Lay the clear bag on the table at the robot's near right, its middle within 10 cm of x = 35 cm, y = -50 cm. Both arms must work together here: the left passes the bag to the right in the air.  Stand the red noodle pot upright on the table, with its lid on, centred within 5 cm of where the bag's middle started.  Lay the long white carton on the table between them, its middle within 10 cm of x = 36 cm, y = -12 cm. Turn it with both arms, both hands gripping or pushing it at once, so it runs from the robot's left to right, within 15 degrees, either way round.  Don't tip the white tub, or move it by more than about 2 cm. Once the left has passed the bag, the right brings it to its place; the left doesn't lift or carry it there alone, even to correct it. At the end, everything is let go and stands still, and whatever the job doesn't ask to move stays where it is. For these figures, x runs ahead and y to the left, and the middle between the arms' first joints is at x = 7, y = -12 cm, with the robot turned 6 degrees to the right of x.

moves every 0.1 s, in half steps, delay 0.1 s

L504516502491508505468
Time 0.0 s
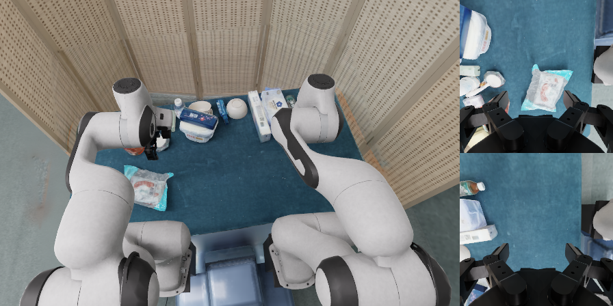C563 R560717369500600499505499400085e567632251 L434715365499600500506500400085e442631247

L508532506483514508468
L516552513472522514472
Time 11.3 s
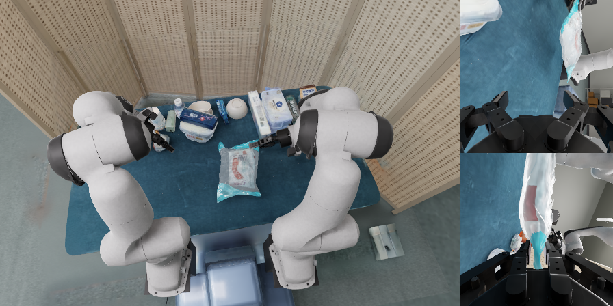C563 R527749386404519481487406469020e568638334 L438755382573561469539426446085e427635321

R612530522494488498490 L427550468533468514500
R613530520493488497490 L426548475534470517500
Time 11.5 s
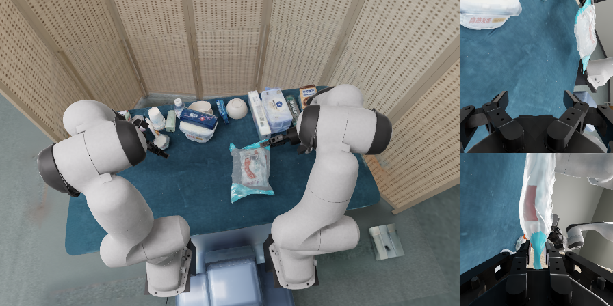C563 R538752388405520477487405470020e572643340 L430760379572568486550435443085e426631315

R615530521493488497490 L427546488534470517500
R616528524494486498490 L428546495535470515500
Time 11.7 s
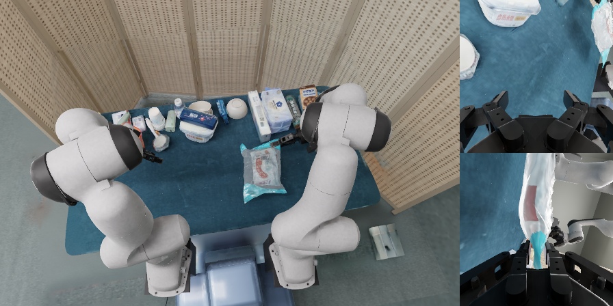C563 R550756390406521473487405472020e576648345 L422765378568574503561446442085e426630311

R616530524494488499490 L425546507535470515500
R617532522494488499490 L424546515533470514500
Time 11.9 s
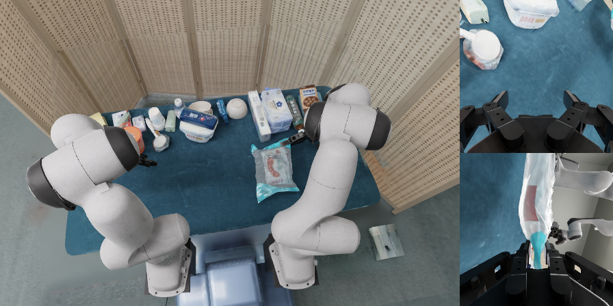C563 R562759392407521469488404473020e581655350 L413769378562576520571458444085e424629309

R617530522493488497490 L425548522533470514500
R617530522493486497490 L422548525535470515500
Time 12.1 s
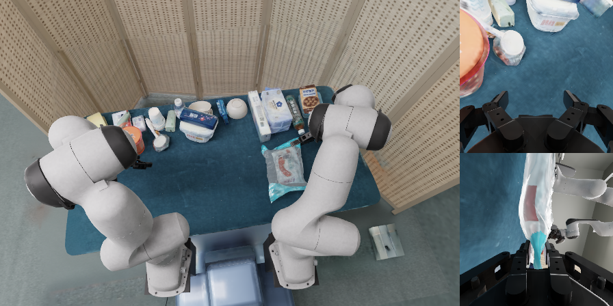C563 R574762394408520465488404475020e587663354 L405774380554576536580469448085e422631311

R612530524495486496490 L422546525536470518500
R608538523496488494490 L421544527536470518500
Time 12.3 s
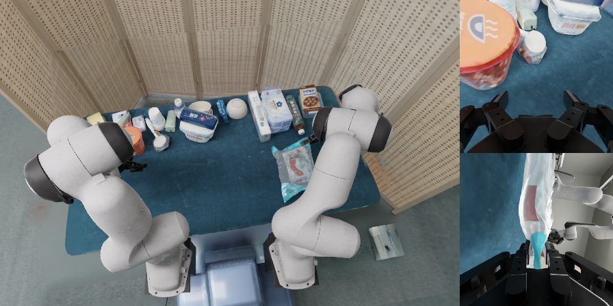C563 R586765397410521461488404476020e592671357 L396778382544574552587480455085e419633315

R578550516500492485490 L433540524531474513500
R546558509507494479490 L442536523528478512500
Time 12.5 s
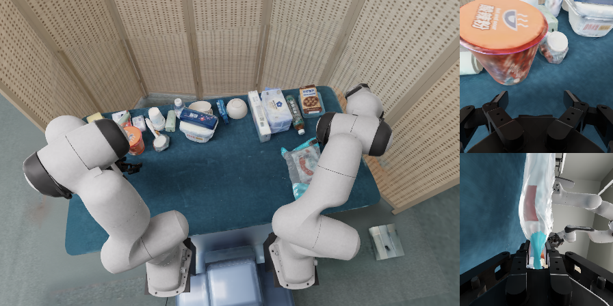C563 R596770399412524458485404476020e597679358 L388783385533569564592490463085e415636318

R514552504509496480490 L458522517520484509500
R501540498507498483490 L471516512515488506500
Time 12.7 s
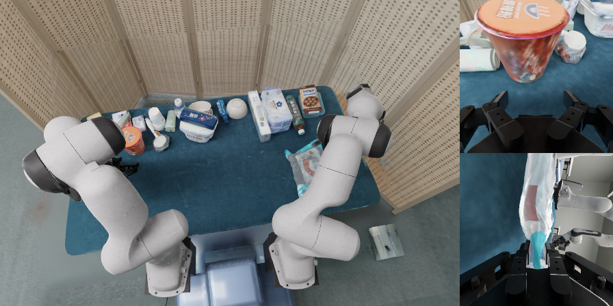C563 R600775400415531457479406474020e598682359 L382786387525564572595497470085e411639322

R504534495506500485490 L489506504507496503500
R505530493505500489490 L495502502
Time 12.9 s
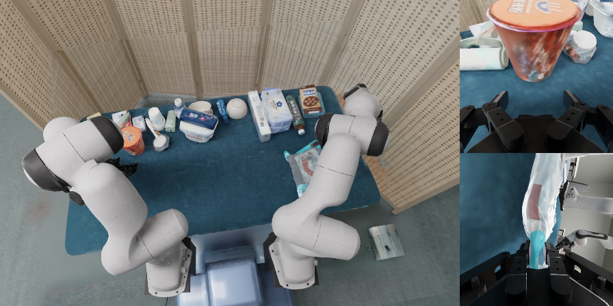C563 R599778400416535458475407472020e596680359 L380787387521562576596499474085e410641323

R506524496504498491525
R505524498505498493525
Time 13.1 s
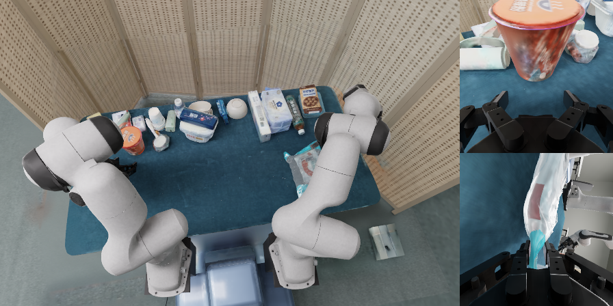C563 R599779400417537459473408472020e595679359 L379787388521561576597500474085e409641323

R506522496504498495525
R501506494498498499517
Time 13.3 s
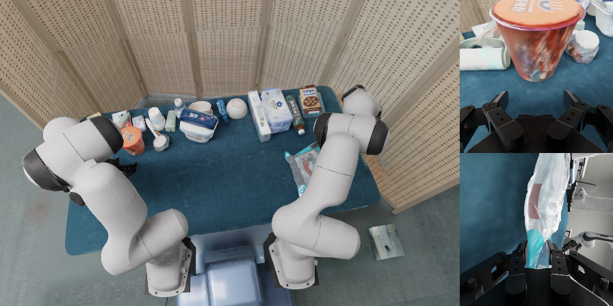C563 R600781400418540459471409470033e595679359 L379787388521561576597500474085e409641323

R504500500499500497508
R504500500
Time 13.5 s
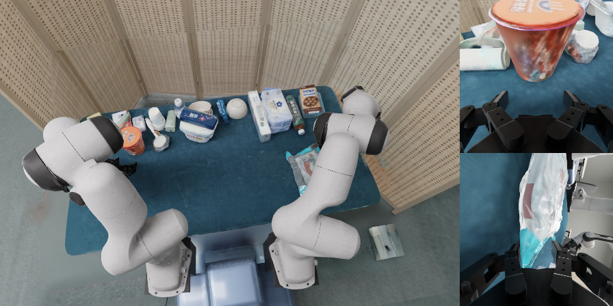C563 R600782399418540459471409470045e595679359 L380787388521561576596500474085e409641323

hold
hold
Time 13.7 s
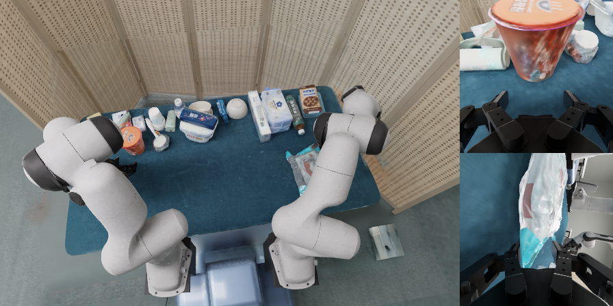C563 R600782400418540459471409470045e595679359 L380787388521561576596500473085e409641323

hold
hold
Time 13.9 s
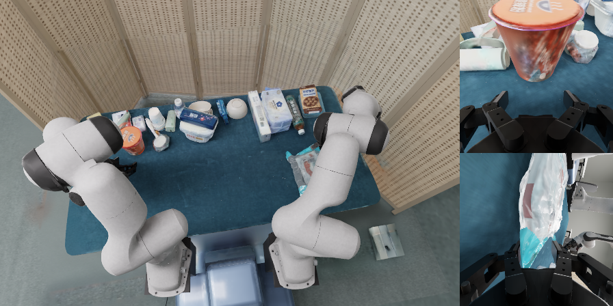C563 R600782399418540459470409470045e595679359 L380787388521561576596500473085e409641323

hold
R530500515 L507508525
R559498530 L513514551
R574484536505490504500 L515518567
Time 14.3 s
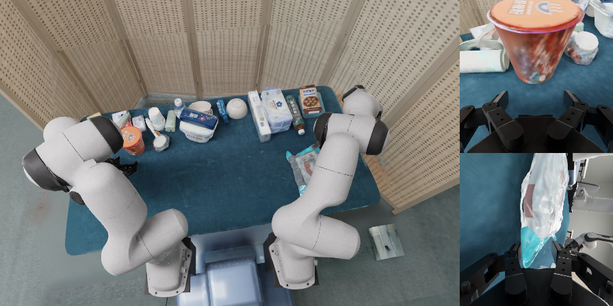C563 R603782401419541459469410470045e597681359 L380788390521561577596500473085e409642324

R567474531510482507500 L514516563
R533456521519468506500 L510506543
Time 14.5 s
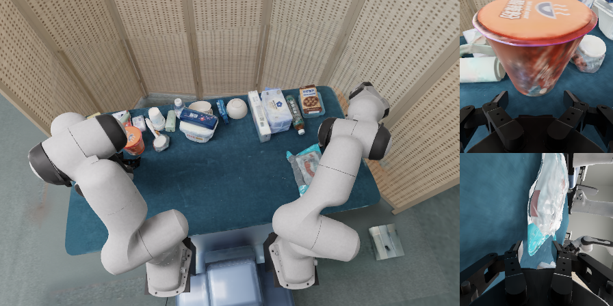C563 R611780404420541457472410466045e601688359 L382789398522561576596500473085e410644328

R508444508525458508500 L506504531
R497440497527454509500 L504504521
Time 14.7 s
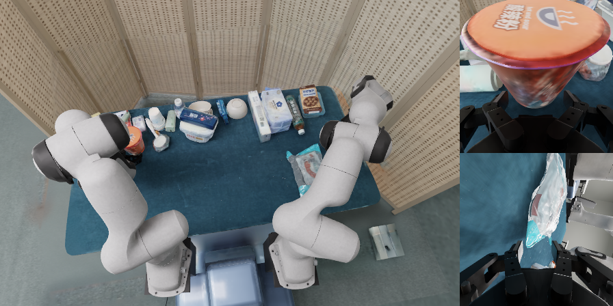C563 R614775406425543450480413455045e603690359 L383789402521561576596500473085e411645330

R501442498527456507500 L503506519
R506450496523462508500 L503506512
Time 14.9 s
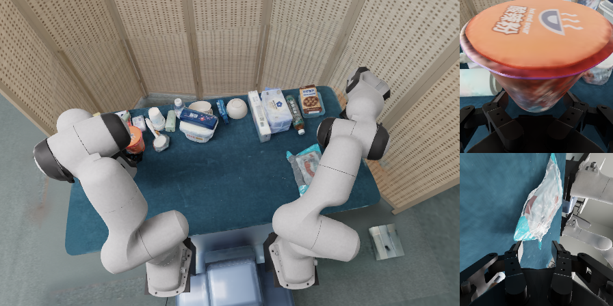C563 R613768406433546442491418444045e600687359 L384789404521561576596500473085e411645330

R502456494521466507500 L501504507
R500472496515476506500 L500504504498500499474
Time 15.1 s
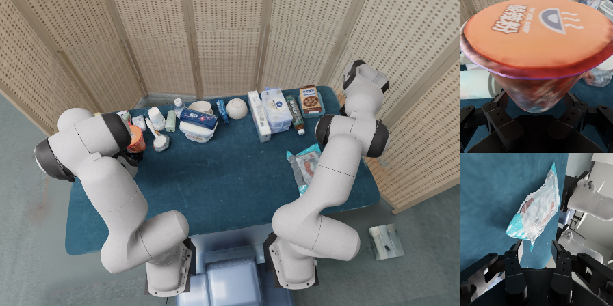C563 R614763406440550438502423437045e597682359 L384790405521561576596500473085e411646331

R502482496510484502500 L502504505498500499474
R503494497504492502500 L502504505498500499476
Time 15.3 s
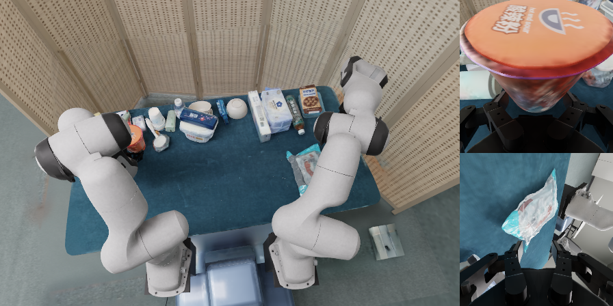C563 R614760406444552436508426433045e595679359 L384790405521561576596500473083e411646331

L501504503498500499477
L501504503498500499477
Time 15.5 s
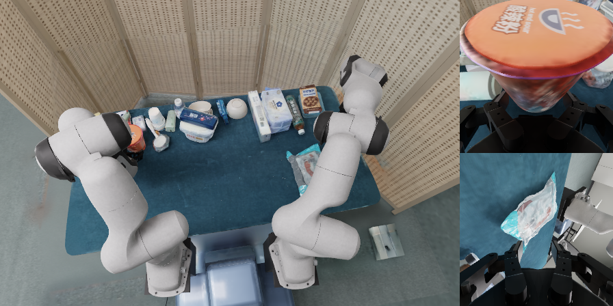C563 R614759406445553435510427433045e595678359 L384790405522561576596500473083e411646331

L502504501
L502504501
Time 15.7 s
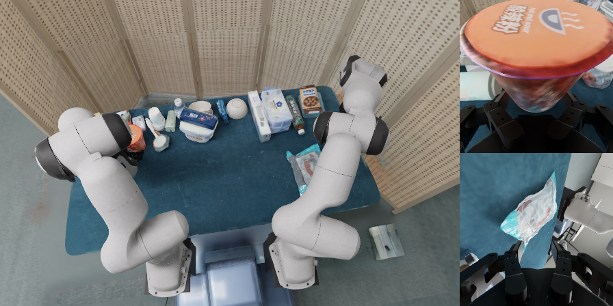C563 R614759406445552435510427433045e595678359 L384790405522561576596500473083e411646331

L500504500
L500504500
L500504500
L500504500
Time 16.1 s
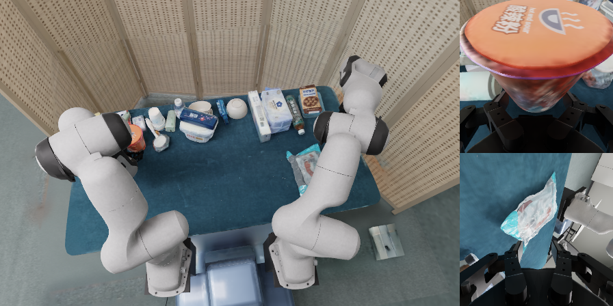C563 R614759406445552435510427433045e595678359 L384790405522561576596500473083e411646331

L500504500
L500504500
L500504500
L500504500
R486500503507490503530 L493486475500504500490
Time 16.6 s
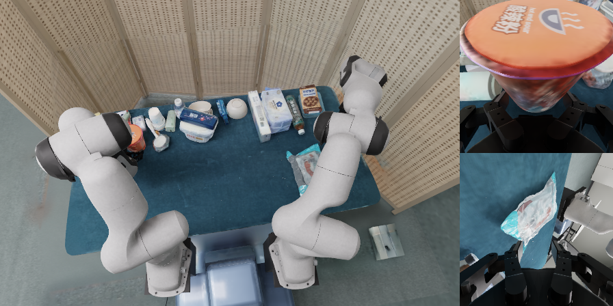C563 R614759406445552435510427433045e595678359 L384790405522561576596500473083e411646331

R470502504514480504530 L486468451500508500490
R447502508520468504526 L496466413500522500490
